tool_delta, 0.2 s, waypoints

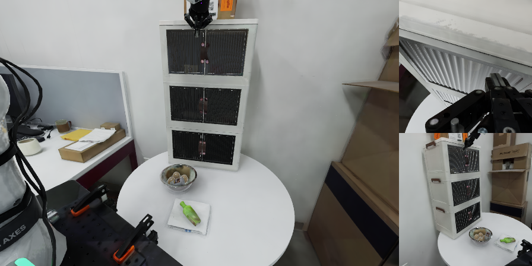R -16 -134 870, -11 70 70, 99 0 17, 0. Camera 625, 1 39 92, 100 -2 0

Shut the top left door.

R496504470501499501540
